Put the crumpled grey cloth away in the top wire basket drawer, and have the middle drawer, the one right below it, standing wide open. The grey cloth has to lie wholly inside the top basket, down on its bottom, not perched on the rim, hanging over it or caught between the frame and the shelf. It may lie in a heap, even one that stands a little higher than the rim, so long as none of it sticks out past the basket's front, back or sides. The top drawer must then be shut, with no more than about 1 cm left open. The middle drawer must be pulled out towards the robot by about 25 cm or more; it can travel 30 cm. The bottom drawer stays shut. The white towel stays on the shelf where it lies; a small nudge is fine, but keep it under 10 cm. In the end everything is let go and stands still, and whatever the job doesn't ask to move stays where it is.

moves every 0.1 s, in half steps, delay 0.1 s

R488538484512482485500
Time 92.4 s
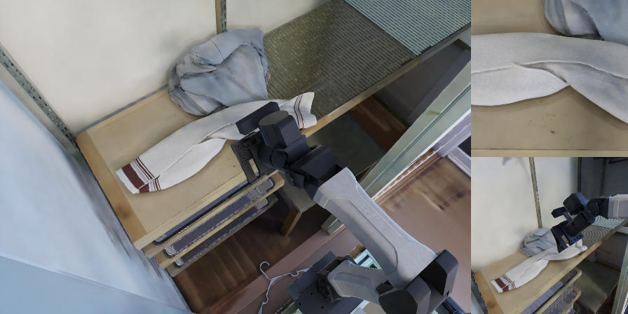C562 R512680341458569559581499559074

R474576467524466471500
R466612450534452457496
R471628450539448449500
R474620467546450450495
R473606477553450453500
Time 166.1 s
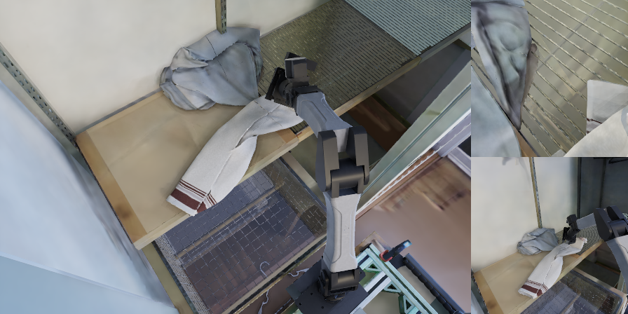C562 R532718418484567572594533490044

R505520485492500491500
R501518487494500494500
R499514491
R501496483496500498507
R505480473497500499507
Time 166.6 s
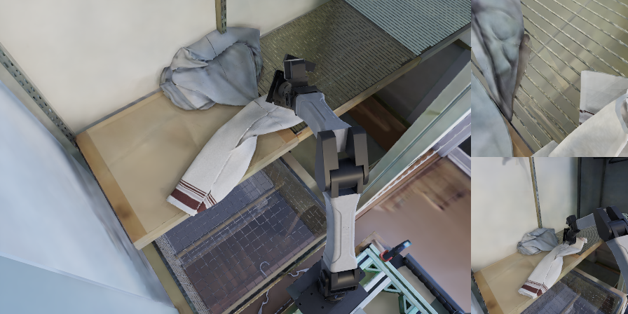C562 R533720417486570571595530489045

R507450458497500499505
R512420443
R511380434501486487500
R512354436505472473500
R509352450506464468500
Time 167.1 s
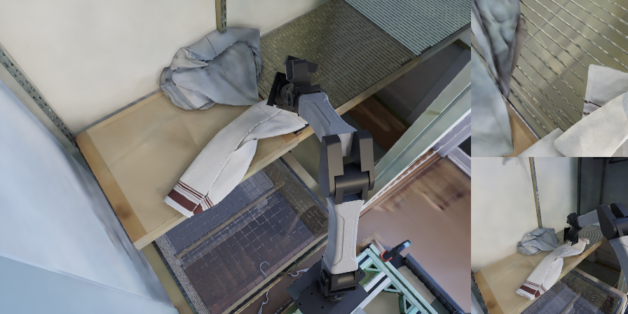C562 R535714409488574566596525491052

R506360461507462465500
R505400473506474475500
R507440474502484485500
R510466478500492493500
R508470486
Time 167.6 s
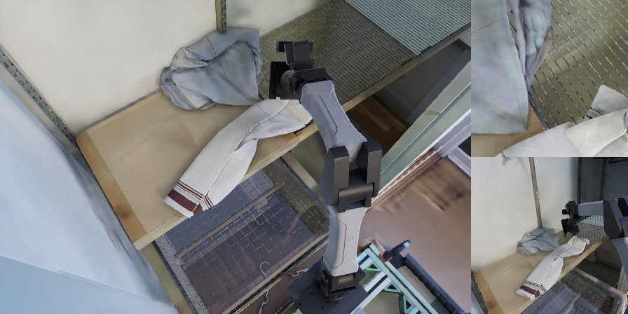C562 R535699404488576564599508509052

R506464494507500500500
R503460498508500502500
R503460501509500504500
R503464501508500502500
R499476503507500503500
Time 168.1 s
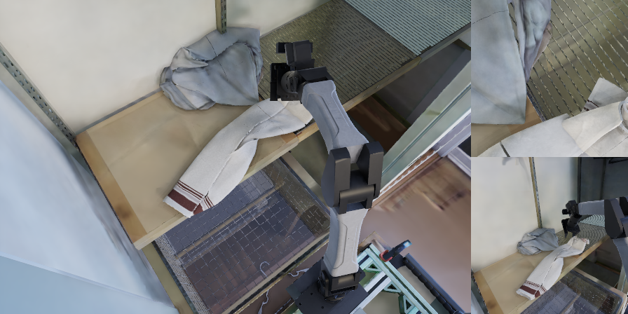C562 R535696403488575565599508510052

R497490502
R498502504
R498506504
R498506504
R498506504
R498506504
R498506504
R499506503
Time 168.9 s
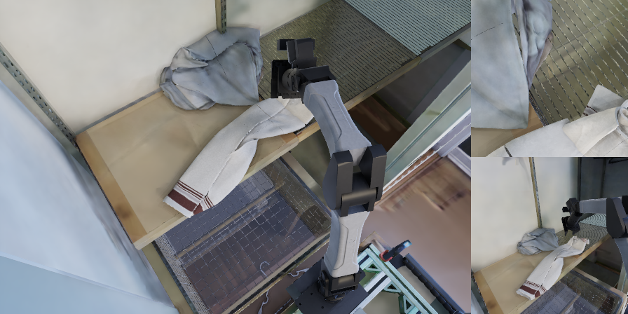C562 R535694403487574567599508510052

R499506503
R500508500
R500508500
R500508500
R499508498
R499508498
R499508498
R499508498
R471506457498488497491
R441506414497474492491
R417500375498462489491
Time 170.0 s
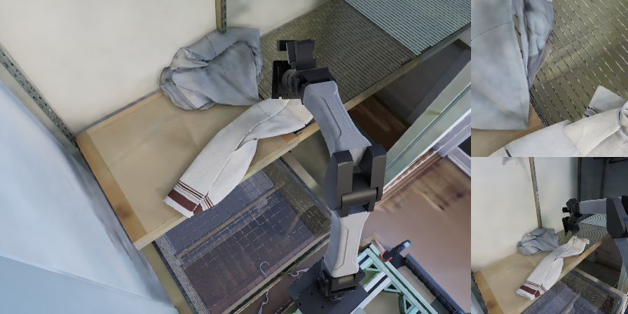C562 R534698399487576564599507512040

R400468367506454491495
R399448377515452493488
R409448385516454495500
R413468387513456494487
R412490383507456493500
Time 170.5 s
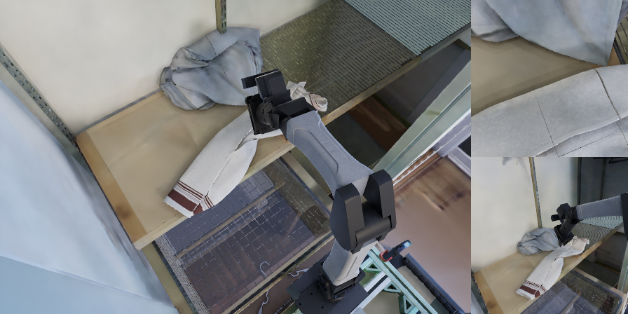C562 R513696371471577557590502543025

R411506381505456492488
R411512381502456492500
R413516387501456494490
R412518390502456496500
R413520392502458496488
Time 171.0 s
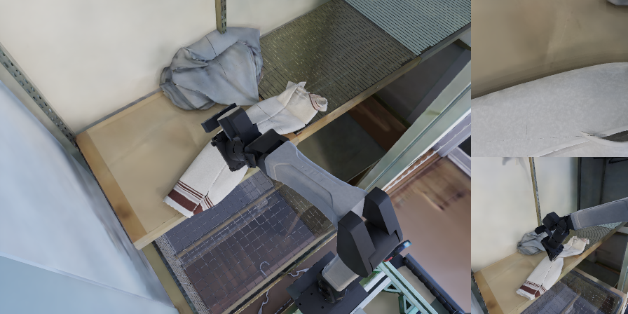C562 R493702346459580543572500569002

R410522391502458499500
R440506431503472501500
R472500470504486502500
R497496502
R506498510
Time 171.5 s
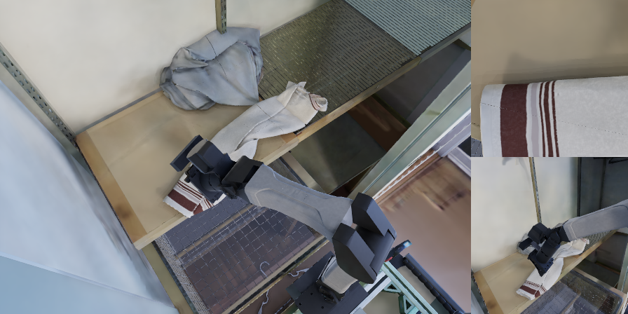C562 R480705330451581533557501582000

R508498509
R508500509
R507498507
R505498504
R503498501
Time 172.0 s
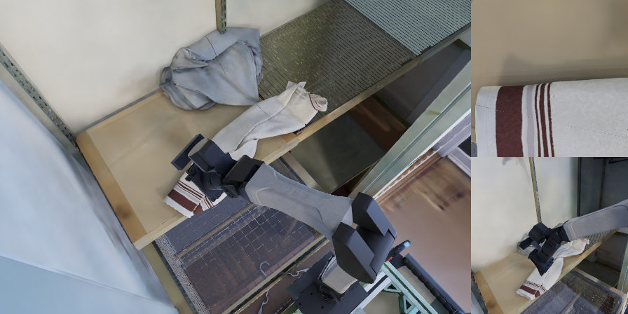C562 R481705331451580534558500582000

hold
hold
R501494502
R500494500
R500496500
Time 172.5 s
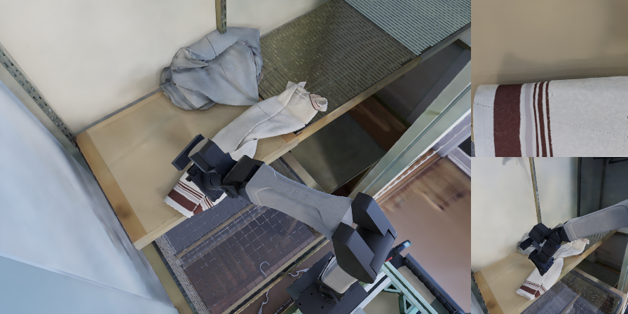C562 R481705331452581534558500582000

R500494500
R500496500
R500494500
R500496500
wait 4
R477530519
R456558539
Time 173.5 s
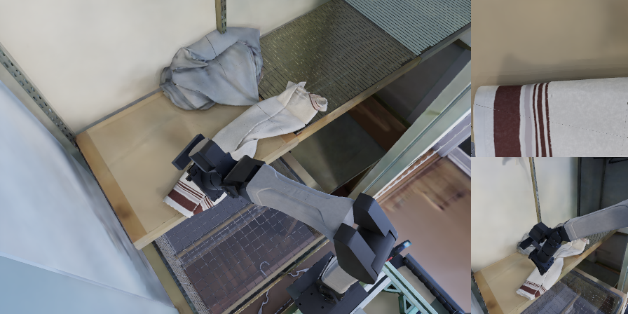C562 R481705332451580535558500582000

R437590554
R427610557501500502500
R432596550506500506500
R438572544509498511500
R450550534509498511500
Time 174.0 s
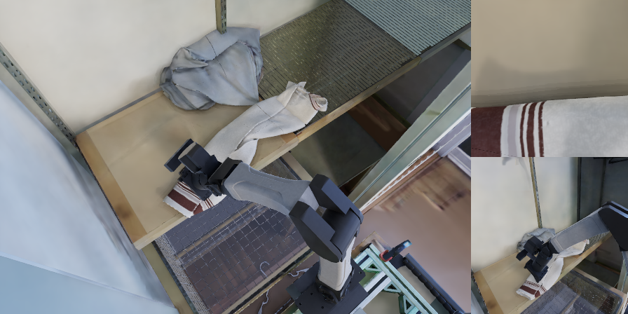C562 R472724339453581534558499581000

R464546525505498508500
R478548514
R487552506
R497552499
R503550493494500494500
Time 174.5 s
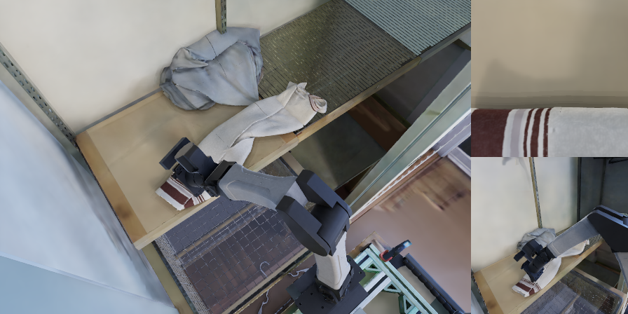C562 R466725344447575539558499582000

R506550491493500493500
R510550489492500491500
R510550489491500489500
R511550488491500489500
R511546488491500489500
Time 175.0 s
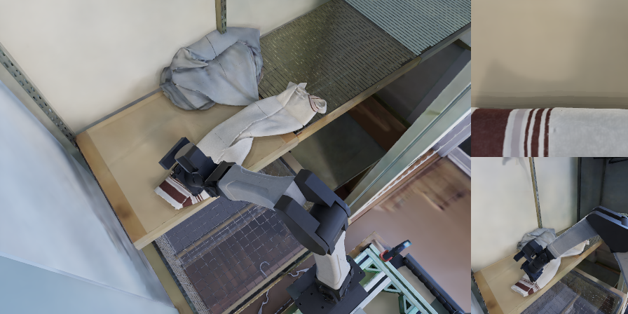C562 R466726344446574539558499582000

R513540487492500491500
R513538487492500491500
R515538486492500491500
R515538486491500489500
R515538486491500489500
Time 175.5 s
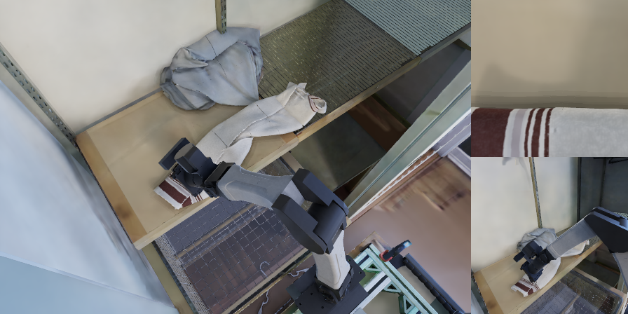C562 R465726344446574540558499582000

R515538486491500489500
R509538487492500491500
R504536491492498491500
R491536496492498491500
R479536504493498493500
R465538508493498493500
R460538508494498494500
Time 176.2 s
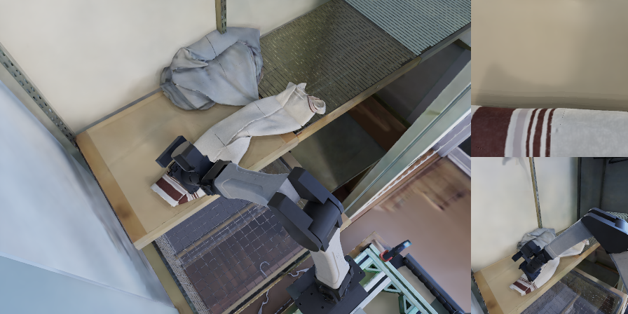C562 R461726347445573540558499581000

R455538512494498494500
R450538510494496494500
R444538509494496494500
R445540506493494493500
R449540501492494491500
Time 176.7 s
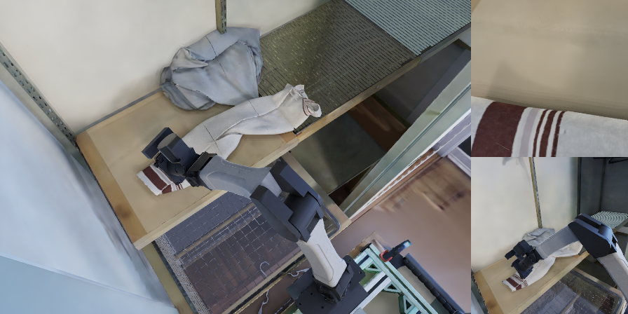C562 R449726356441569543558498582000

R452540499492494491500
R461542494492496491500
R466542491491496489500
R477542486491496489500
R484542482490496488500
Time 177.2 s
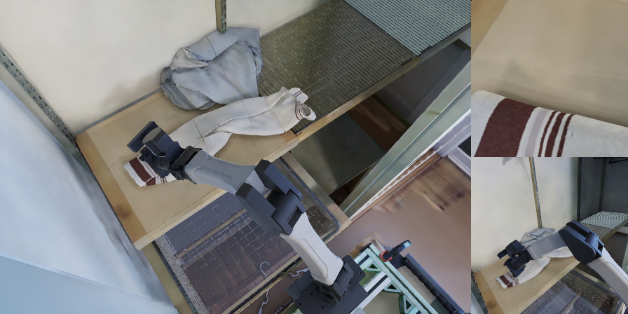C562 R439726360439566543557498582000

R498542478490496488500
R503542475490496488500
R506542472490496488500
R506542472490496488500
R506542472490498488500
R506542472490498488500
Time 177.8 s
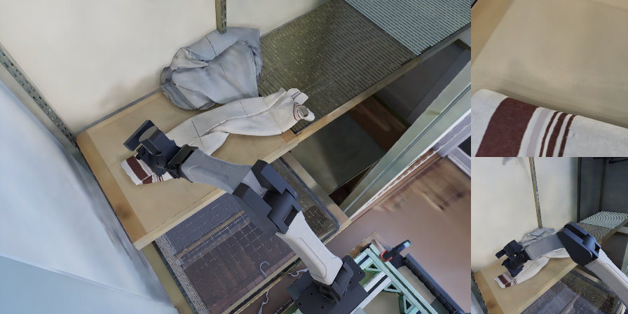C562 R437726361439566544557498582000

R506540475490498488500
R508540476490496488500
R508540476489496490500
R508540476489496490500
R508540476489496490500
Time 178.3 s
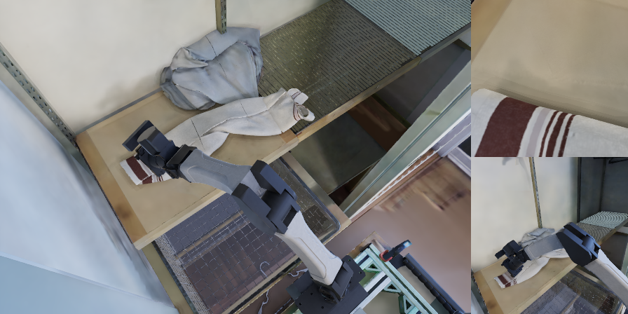C562 R437726361440567544557497582000

R517488471489496490500
R526438467489496490500
R564408481489504490514
R596380499491514494512
R619356524498522501523
R632344552505530508508
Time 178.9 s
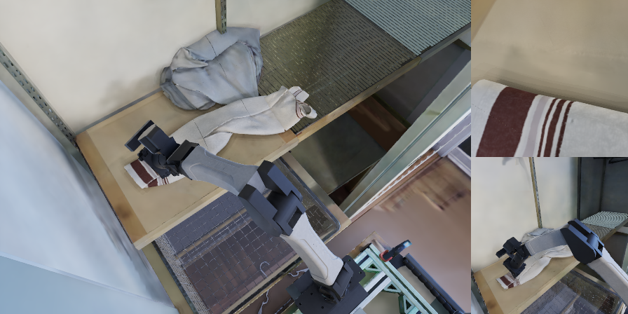C562 R448720357448576539558498581016

R636348570507534512520
R636358570509534511511
R635378569508534509517
R639394564507534507508
R641412567507534507513
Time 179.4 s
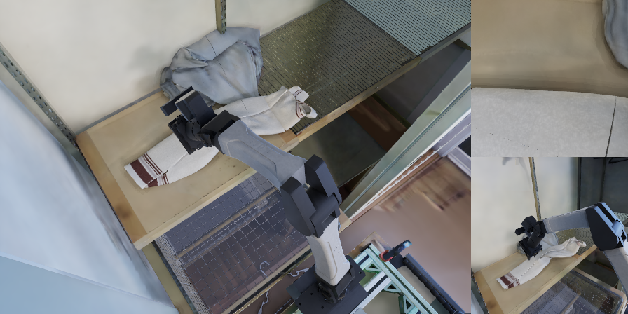C562 R474702371457575550574499567049

R644424572510536508505
R643432578510536508511
R640434580511534507506
R636430582514534508511
R635424583515532509505
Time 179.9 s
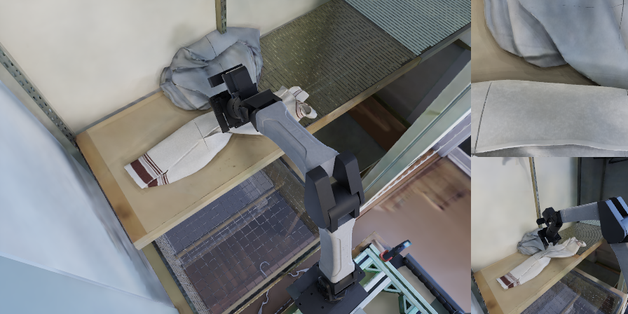C562 R501700384470577556587499548062

R631418588517532508511
R629418594519532507506
R583436568518520505500
R539460537512508504500
R506472510508500502500
